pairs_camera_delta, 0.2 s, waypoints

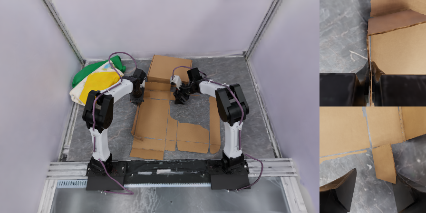R 105 -51 1105, -70 20 68, 28 -81 52, 61. L -125 -18 1092, 6 25 97, 99 9 -8, 2. Camera 982, -4 -48 -88

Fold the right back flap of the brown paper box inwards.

R: position x=-5 y=-2 z=-11 rotation rx=+7.8 ry=-7.9 rz=-6.1 grip=-1 | L: position x=+0 y=+0 z=+0 rotation rx=+0.1 ry=+0.3 rz=+0.0 grip=-2
